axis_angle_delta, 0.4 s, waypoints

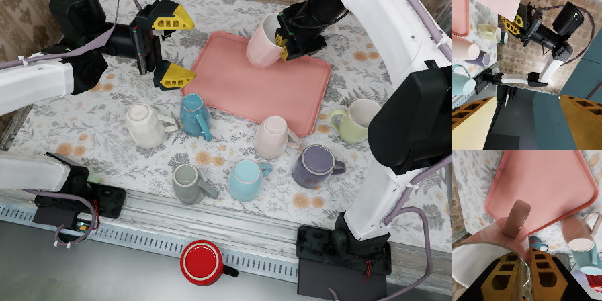R 357 -98 201, 13 33 -94, -76 -57 -31, 5. L 234 71 294, -1 -100 1, 27 0 96, 91. Camera -119 -67 701, 40 8 -91, 20 -98 0

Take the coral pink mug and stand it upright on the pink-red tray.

right position: -0.3 -0.9 -4.8; rotation: -0.81 0.45 -0.39 22.3; gripper: 0.0
left position: -0.3 0.4 -0.1; rotation: -0.15 0.41 0.90 1.2; gripper: 9.1
